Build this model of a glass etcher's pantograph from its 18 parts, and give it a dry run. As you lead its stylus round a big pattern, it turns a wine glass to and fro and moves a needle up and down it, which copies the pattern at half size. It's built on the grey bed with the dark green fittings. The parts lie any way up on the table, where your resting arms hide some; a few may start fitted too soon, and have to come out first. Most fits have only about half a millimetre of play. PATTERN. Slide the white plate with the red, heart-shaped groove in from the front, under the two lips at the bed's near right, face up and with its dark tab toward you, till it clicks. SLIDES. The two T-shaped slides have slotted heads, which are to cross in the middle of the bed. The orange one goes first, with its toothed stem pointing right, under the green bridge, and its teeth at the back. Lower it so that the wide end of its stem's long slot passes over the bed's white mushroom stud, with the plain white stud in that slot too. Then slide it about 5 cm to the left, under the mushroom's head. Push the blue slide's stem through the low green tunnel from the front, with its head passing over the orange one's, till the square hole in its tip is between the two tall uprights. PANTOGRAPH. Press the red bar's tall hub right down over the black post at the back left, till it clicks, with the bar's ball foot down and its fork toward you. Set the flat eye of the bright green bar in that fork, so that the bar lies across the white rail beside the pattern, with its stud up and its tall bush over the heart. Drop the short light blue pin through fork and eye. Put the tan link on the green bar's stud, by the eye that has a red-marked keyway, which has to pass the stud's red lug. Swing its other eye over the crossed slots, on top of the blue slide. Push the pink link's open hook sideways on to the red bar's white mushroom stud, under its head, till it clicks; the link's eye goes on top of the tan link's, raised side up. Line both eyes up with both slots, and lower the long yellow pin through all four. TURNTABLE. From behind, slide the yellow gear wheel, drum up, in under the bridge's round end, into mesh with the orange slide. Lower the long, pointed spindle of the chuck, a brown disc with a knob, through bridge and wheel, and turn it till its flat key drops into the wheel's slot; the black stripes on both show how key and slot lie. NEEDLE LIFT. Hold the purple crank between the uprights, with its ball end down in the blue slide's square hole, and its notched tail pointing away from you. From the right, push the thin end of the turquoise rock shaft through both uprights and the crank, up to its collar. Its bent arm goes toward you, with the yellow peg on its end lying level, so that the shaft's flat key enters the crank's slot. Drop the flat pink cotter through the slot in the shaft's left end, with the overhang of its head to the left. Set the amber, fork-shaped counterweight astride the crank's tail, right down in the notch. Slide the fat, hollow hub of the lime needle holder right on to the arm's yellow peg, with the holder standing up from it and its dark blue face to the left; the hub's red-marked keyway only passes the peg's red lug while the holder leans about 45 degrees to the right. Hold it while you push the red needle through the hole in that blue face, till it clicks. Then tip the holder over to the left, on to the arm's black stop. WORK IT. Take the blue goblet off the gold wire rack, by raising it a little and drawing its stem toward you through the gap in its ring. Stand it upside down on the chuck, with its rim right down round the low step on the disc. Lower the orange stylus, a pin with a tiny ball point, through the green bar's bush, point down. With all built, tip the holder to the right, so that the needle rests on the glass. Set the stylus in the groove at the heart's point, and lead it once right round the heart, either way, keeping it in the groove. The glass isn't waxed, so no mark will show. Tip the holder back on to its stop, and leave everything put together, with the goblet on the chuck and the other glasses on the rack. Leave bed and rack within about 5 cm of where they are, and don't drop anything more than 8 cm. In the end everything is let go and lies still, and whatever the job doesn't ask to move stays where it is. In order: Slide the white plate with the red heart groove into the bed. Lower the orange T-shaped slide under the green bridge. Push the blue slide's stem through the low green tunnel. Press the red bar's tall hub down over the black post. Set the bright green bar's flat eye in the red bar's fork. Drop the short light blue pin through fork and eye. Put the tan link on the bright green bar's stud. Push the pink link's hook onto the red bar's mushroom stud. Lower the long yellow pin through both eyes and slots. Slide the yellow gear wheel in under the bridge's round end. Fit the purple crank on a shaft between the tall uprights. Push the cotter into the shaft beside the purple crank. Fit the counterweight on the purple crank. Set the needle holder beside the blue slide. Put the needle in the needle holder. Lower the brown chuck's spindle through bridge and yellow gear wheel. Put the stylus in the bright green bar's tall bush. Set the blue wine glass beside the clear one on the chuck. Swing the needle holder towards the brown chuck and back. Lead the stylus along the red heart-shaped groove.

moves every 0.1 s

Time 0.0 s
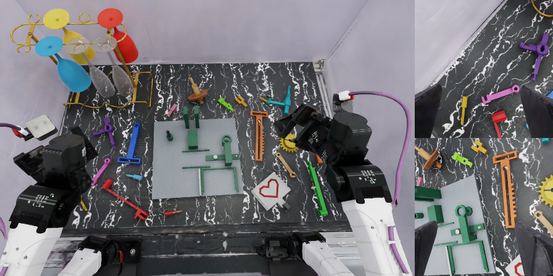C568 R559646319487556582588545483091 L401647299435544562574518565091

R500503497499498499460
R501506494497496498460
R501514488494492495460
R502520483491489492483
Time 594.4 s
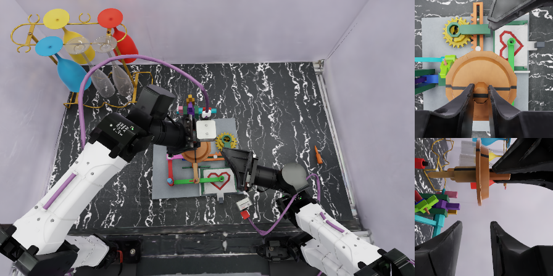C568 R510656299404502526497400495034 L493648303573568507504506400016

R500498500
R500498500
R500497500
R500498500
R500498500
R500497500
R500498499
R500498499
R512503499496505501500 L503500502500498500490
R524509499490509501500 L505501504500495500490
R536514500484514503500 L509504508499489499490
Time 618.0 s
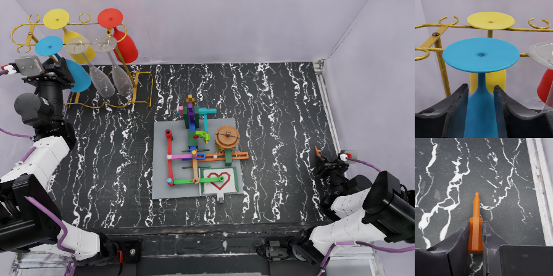C568 R609705315498527596600500502015 L388634368488475596599499512031

L499495514501499502500
L499495513
L499498511
L500500509
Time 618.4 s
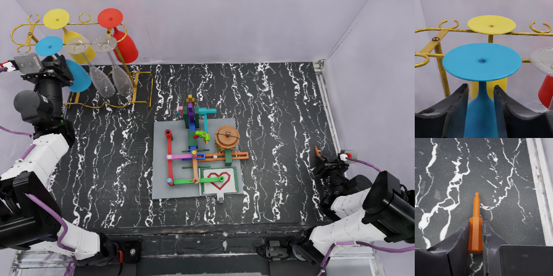C568 R609705315498527596600500502015 L388634369488474596599500512031

L500499508
L500498507
L500498507
L500499506
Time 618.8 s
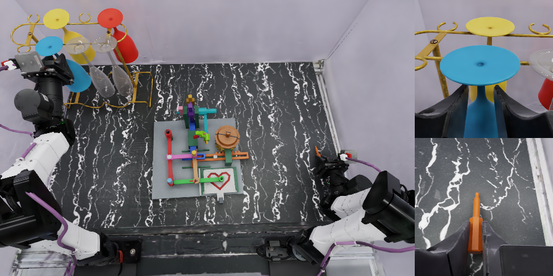C568 R609705315498527596600500502015 L388633371489474596599501512031

L500501504
L498501502
L498501501
L498500500
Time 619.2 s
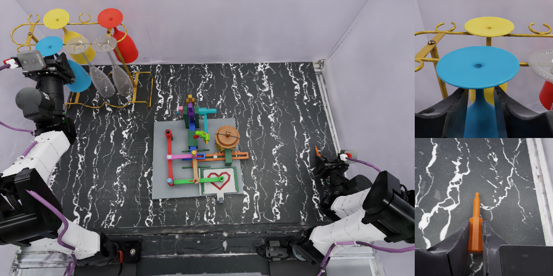C568 R609705315498527596600500502015 L388633372489474596599501512031

hold
hold
hold
hold
L500499500500500499470
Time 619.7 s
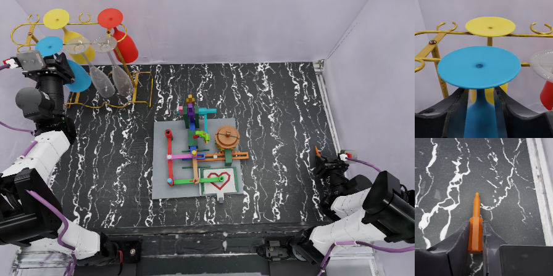C568 R609705315498527596600500502015 L388634372488474596599501513025

L500500500500500499470
L500500500500500499481
L500500499500500500491
L500499499500500500491
L500499499500500500491
L500498499
L500497499
L500495499501500500491
L499494499
L499494496
L499494494
L499494492
L499494489
L500494487
L500495485501499500491
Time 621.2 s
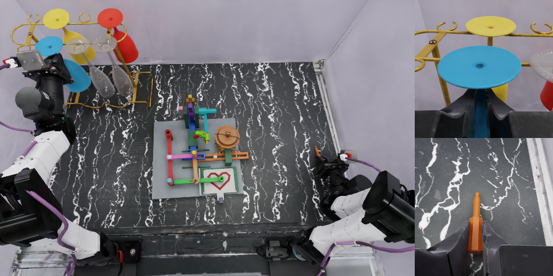C568 R608705315498527596600500503015 L388634371488475596599501513010

L501495483
L500495483
L499495483
L499496483
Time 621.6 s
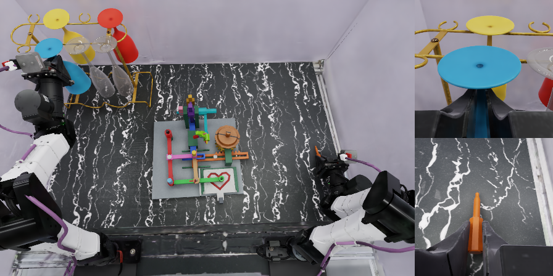C568 R608705315498527596600500503015 L389633369488475596599501513010

L500496484
L500496484501499500491
L499497487
L499497488
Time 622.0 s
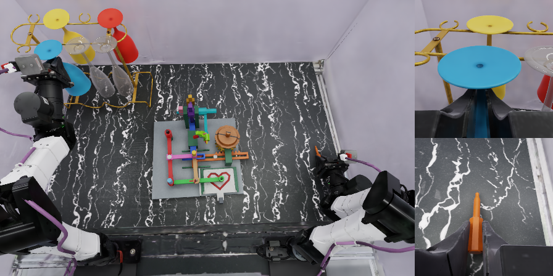C568 R608705315498527596600500503015 L389633367487475596599501513010

L499497490
L499497490
L499497490
L499497490
L499497491
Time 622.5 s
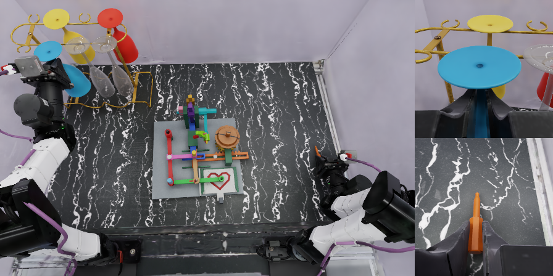C568 R608705315498527596600500503015 L389633366487475596599501514010

L499497495
L498497498
L498497499
L499497499
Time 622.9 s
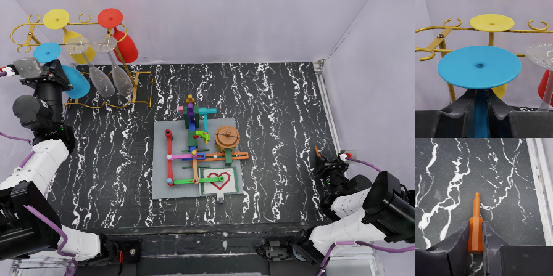C568 R608705315498527596600500503015 L389633365486475596599501514010

L500498500
L501498500
L501498500
hold
